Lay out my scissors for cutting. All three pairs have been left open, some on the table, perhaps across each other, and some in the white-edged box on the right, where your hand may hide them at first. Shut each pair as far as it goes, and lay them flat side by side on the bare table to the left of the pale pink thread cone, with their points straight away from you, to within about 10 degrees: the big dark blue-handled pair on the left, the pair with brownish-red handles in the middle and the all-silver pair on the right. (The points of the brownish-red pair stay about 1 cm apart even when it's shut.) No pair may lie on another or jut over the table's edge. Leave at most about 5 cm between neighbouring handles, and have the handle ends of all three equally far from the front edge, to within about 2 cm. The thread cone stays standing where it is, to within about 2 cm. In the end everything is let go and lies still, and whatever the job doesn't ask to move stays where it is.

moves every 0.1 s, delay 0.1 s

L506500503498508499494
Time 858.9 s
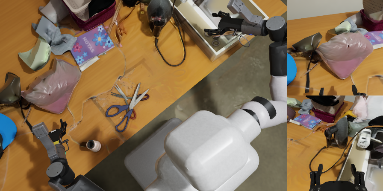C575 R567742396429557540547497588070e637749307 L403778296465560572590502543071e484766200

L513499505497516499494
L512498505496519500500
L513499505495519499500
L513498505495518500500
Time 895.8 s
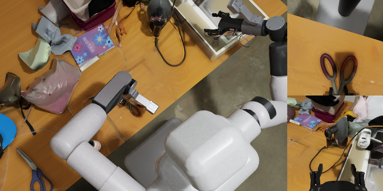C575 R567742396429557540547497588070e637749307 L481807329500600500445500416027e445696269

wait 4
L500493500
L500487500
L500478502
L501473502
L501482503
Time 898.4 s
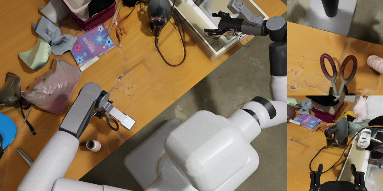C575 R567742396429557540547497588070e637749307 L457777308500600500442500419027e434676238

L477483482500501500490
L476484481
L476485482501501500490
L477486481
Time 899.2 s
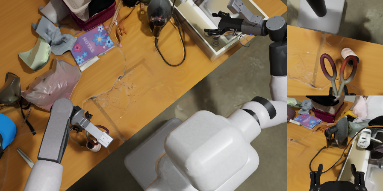C575 R567742396429557540547497588070e637749307 L438767292500600499439499421027e433675216

L474494480501500500490
L474497480
L474500479500501500490
L475502479
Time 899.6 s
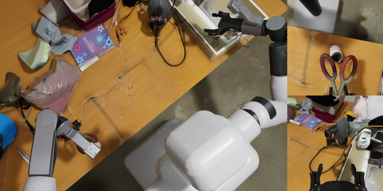C575 R567742396429557540547497588070e637749307 L428765283500600500438499422027e433678207

L475505479
L475508480501500500490
L476510480
L478513480500500499490
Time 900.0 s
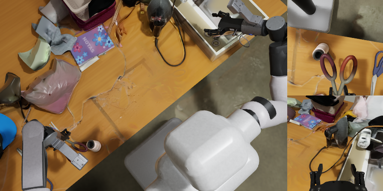C575 R567742396429557540547497588070e637749307 L418768275499600500437500423027e434683200

L479516480
L479517481500501499490e500517489
L480518481e500518490
L480519482
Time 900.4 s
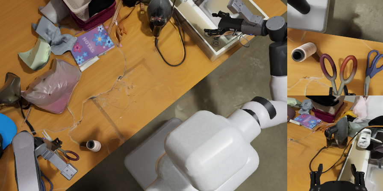C575 R567742396429557540547497588070e637749307 L409774268500600500435500424027e434688196

L481521483500500500490
L482522484
L486525485499501499490
L487527486
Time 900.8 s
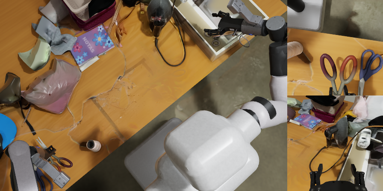C575 R567742396429557540547497588070e637749307 L402783261499600500435500424027e434692195

L490529489500501500490
L492530492
L496529495
L498528497
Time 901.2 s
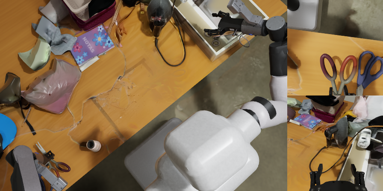C575 R567742396429557540547497588070e637749307 L398795258499600501434500425027e434695196

L500524499
L501521499
L501517499
L501515499499501499490
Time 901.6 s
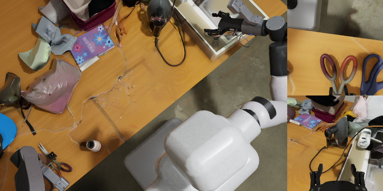C575 R567742396429557540547497588070e637749307 L398803258499600501434500425027e432697199

L500511500
L500508500
L500504500500500500521
L500501500500500500521
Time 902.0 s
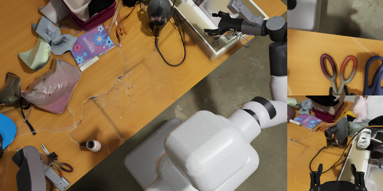C575 R567742396429557540547497588070e637749307 L398806258500600500434500425028e432698201

L500499500500500501518
hold
L500488501
L500478501
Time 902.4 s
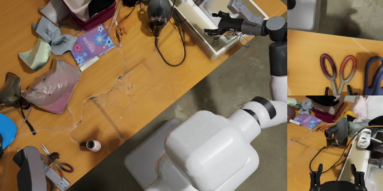C575 R567742396429557540547497588070e637749307 L398805257500600499434499425046e432697200

L499472503
L499471503
L499482503
L499493503
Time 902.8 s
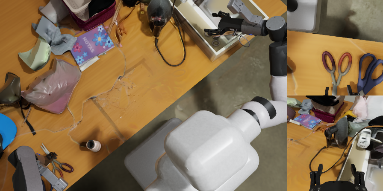C575 R567742396429557540547497588070e637749307 L398796258499600500434499425046e433696197

L500499501
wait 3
R498501500e500499502
R491504501498497500500e501496508
R481509501495494499500e501492518
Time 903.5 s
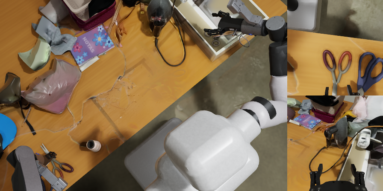C575 R565743396428557539546498589070e637748310 L398795258499600500434500425046e433695197

R474513502493491497500e501487526
R471517502491490496500e501482532
R472521503490490494500e501477535
R478527505489492490500e501472537
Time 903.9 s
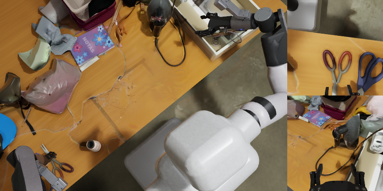C575 R554750397427565522534507594070e637741320 L398795258499600500434500425046e433695197

R487531507489493487500e501466537
R499533510489496485500e502461535
R515533515489500483500e502457531
R531531519490503481500e502454526
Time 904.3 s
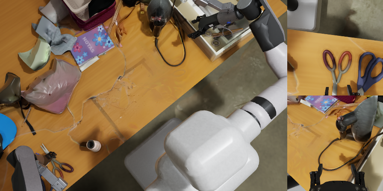C575 R555765401443582504532518593070e638725334 L398795258499600500434500425046e433695197

R546526524492507479500e502452521
R559519526494510479500e502453515
R568511527496512481500e503455508
R571504526497513483500e503459504
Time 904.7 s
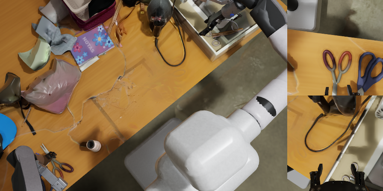C575 R574773409464593501546516587070e639710339 L398795258499600500434500425046e433695197

R570498522499513484500e502464501
R561494516499512487500e502469499
R549490514500510491500e502477498
R530493507500506495500e501487498
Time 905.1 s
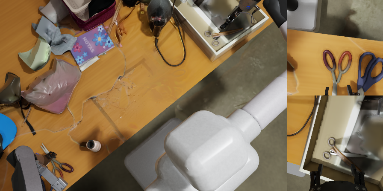C575 R598771416482598504562508578070e640698340 L398795258499600500434500425046e433695197

R513499501500503497500e501495499
R502499501
R499498501
hold
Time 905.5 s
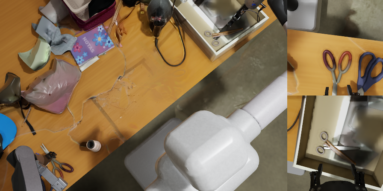C575 R601771416485599505564506576070e640696339 L398795258499600500434500425046e433695197

hold
hold
hold
R501501500e500500500
R502503501501498500500e500501500
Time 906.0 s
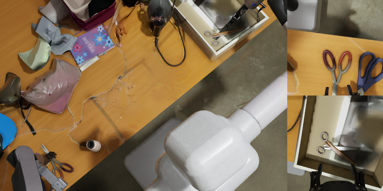C575 R601771416485599505564507576070e640696339 L398795258499600500434500425046e433695197

R503506503501495500500e500503500
R503509505502494500500e500505500
R504515504502492500500e500506500
R505517503503490500500e500507500
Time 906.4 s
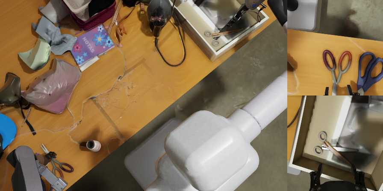C575 R603775418484599506557504582070e640698340 L398795258499600500434500425046e433695197

R504517504503488500500e500508501
R501517505503486500500e498510502
R498518505503484500500e497510504
R497521502502483499500e496510504
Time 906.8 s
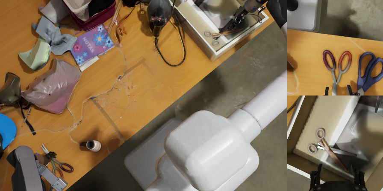C575 R604782420484598508539499592070e639701340 L398795258499600500434500425046e433695197

R496522501502481498500e495509505
R494521501502479498500e494506506
R493518501502479498500e493504507
R493514501502478498500e492502507
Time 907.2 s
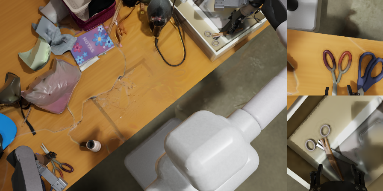C575 R603791419486599505511496599070e637704342 L398795258499600500434500425046e433695197

R493511501502477498500e492501508
R495510501501477497500e491500508
R497507501501478496500e490499509
R498504502501479496500e491498508
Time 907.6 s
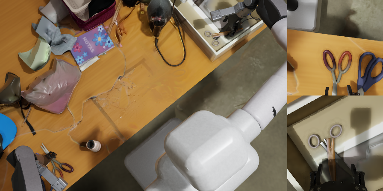C575 R602796419490599503477495597070e634704345 L398795258499600500434500425046e433695197

R500502502500481496500e491497508
R502501502500482495500e492496507
R504499502500484495500e493495506
R504497502500486496500e494495505
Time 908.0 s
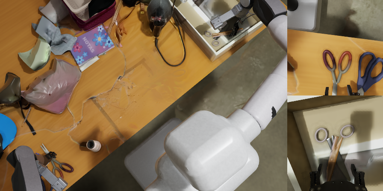C575 R603797419496600501453497588070e631703348 L398795258499600500434500425046e433695197

R505497502500489496500e495496504
R504497502500492497500e496497503
R502498501500496498500e498499502
Re499500501
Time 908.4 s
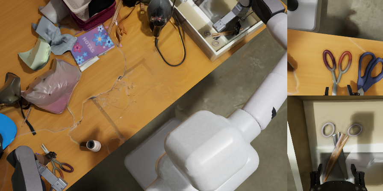C575 R605796420500600500443500582070e630702349 L398795258499600500434500425046e433695197

hold
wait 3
R499506500
R499512501
R501511500
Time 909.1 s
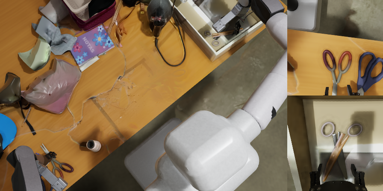C575 R605798420500600501443499582070e629702349 L398795258499600500434500425046e433695197

R502510499
R501511499
R500511499
R501508499
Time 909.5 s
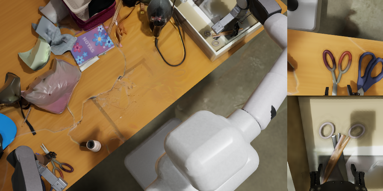C575 R605802420500600501443500582070e628703350 L398795258499600500434500425046e433695197

R501504499499500500489
R501502499499500501489
R500502499500500500481
R500502499500500500487
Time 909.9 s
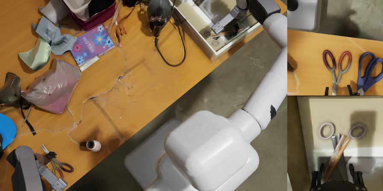C575 R605802420500600500443500582058e627703351 L398795258499600500434500425046e433695197

R500500500500500500491
R500500500
hold
hold
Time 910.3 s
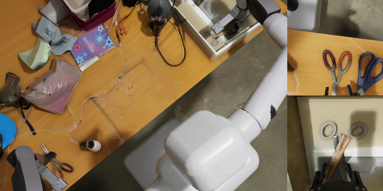C575 R605802420500600500443500582049e627703351 L398795258499600500434500425046e433695197

hold
R500501500
R500502500
R500503500500500500488
R500503499500500500488
R500503499500500500481
R500503499500500500487
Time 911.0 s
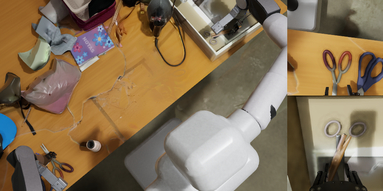C575 R605802420500600500443500582035e627703351 L398795258499600500434500425046e433695197

R501503499499500500466
R502501499500500500472
R502500499500500500478
R501500499500500500479
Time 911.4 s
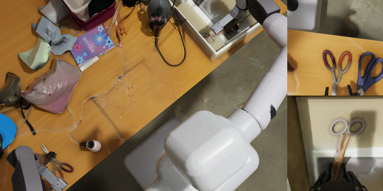C575 R605803420500600500443500582023e627703351 L398795258499600500434500425046e433695197

R502500499500500500479
hold
hold
hold
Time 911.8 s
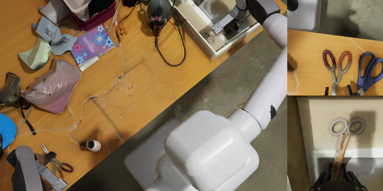C575 R605803420500600500443500582022e628703350 L398795258499600500434500425046e433695197

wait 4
R500494500
R500488500
R498484501
R497483502
R498483502
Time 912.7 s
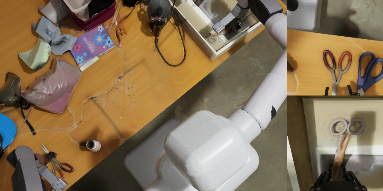C575 R605798419500600499443501582022e629702349 L398795258499600500434500425046e433695197

R499488503
R498488503
R499486501
R498483502
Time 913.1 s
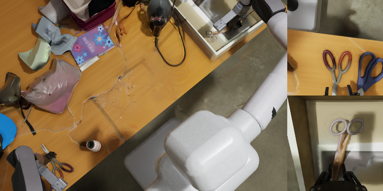C575 R605793419500600500443501582022e630702348 L398795258499600500434500425046e433695197

R498485502
R498485502
R499485502
R498483502
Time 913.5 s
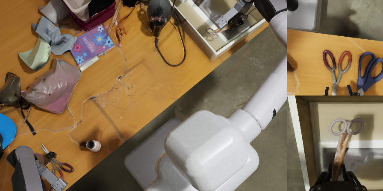C575 R606788419500600500443501582022e632701347 L398795258499600500434500425046e433695197

R498485502
R498491502
R499497501
R499499501
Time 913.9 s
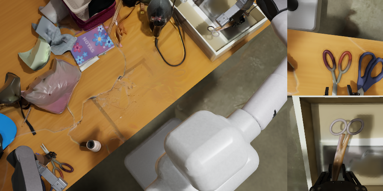C575 R605784420500600500443500582022e631700348 L398795258499600500434500425046e433695197

R499498501
R499498501
R499499501
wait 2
R475498498499498502490e493499506
R414492487497491507490e478494516
R351481463494482511490e460486527
R394483470497486507490e470488519
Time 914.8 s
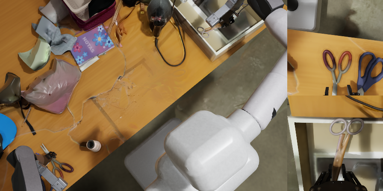C575 R574781413491599494436498576022e625698352 L398795258499600500434500425046e433695197

R398478451496484504490e465481518
R392474421491484502490e455471518
R420478440495485501490e465477513
R457484450498489497490e473478506
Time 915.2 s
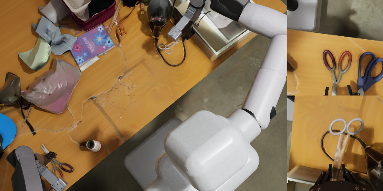C575 R537772390488598485422501562022e611690358 L398795258499600500434500425046e433695197

R472490456497493496490e479481503
R481492472499493498490e485487502
R497499495
hold
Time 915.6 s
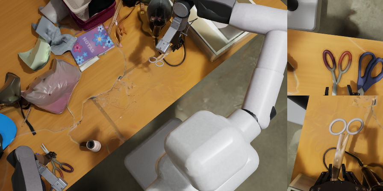C575 R530770380493598482418505557022e605685360 L398795258499600500434500425046e433695197

hold
hold
R495502498e495499501
R481506495501502499490e483499504
R463513490502504499490e467499507
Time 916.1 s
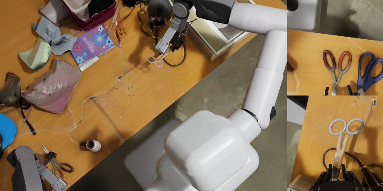C575 R527771379493598483419505559022e601685360 L398795258499600500434500425046e433695197

R447520481503503499490e452501508
R438527471504503498490e440505506
R432533459504503497490e431511502
R433539448505502496490e427516496
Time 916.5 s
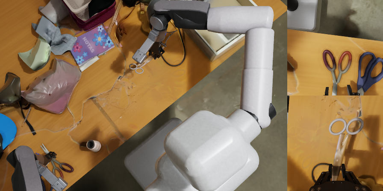C575 R503780370494599489424502565022e581687361 L398795258499600500434500425046e433695197

R438541438505501497490e427521489
R447540431504500497490e432524483
R458536431504499496490e440524478
R468530436504499497490e450523477
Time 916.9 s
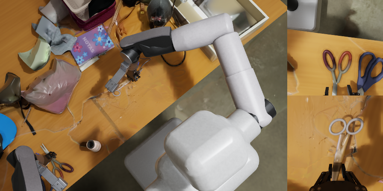C575 R480796343498600498426500567022e554694356 L398795258499600500434500425046e433695197

R479522448502499498490e464518480
R489513467e479511487
R495505487e491505494
R498501497
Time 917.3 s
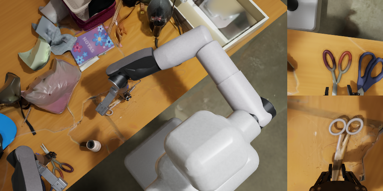C575 R475801332500600499425500566022e545699351 L398795258499600500434500425046e433695197

hold
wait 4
R500505500
R500509500
R501508500
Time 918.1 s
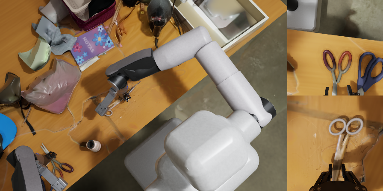C575 R475802331500600499426500567022e544700351 L398795258499600500434500425046e433695197

R501508500
R500508501
R501506500
R501505500
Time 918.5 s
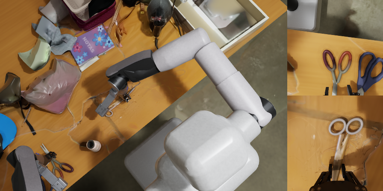C575 R475805331500600499426500567022e544702351 L398795258499600500434500425046e433695197

R501505501
R501503501501499500525
R500501501501499500525
R501500500500499499521
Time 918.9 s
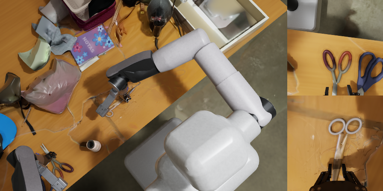C575 R475806331499600499425500566041e544702351 L398795258499600500434500425046e433695197

R501499501500500499505
R500493501
R500488500
R500484500
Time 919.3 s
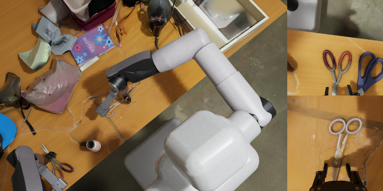C575 R475804331500600500425500566046e543701350 L398795258499600500434500425046e433695197

R500485501
R500491501
R501497500
hold
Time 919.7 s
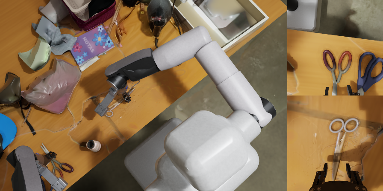C575 R475800331500600500425500566046e544698351 L398795258499600500434500425046e433695197

hold
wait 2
R502497505500499501500e504498503
R507493518500497502500e515493509
R516486536500494503500e529487517
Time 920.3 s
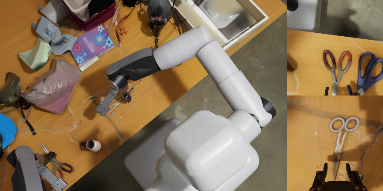C575 R476799334499600499423499564046e549696353 L398795258499600500434500425046e433695197

R528479551500491503500e543481522
R540474558500489503500e556478523
R553470559500487502500e567477520
R565469555500486501500e574479514
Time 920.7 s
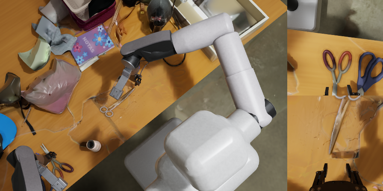C575 R491790354495600498413497550046e568690360 L398795258499600500434500425046e433695197

R572469548500485500500e577483507
R574473538501485498500e575489500
R570478529502487498500e568495494
R561483520501488498500e557499491
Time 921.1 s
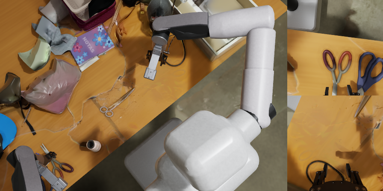C575 R520779370498600499404498529046e594685362 L398795258499600500434500425046e433695197

R547488513501491498500e543502491
R528493507501495499500e526502493
R511497502e511501497
R503500501
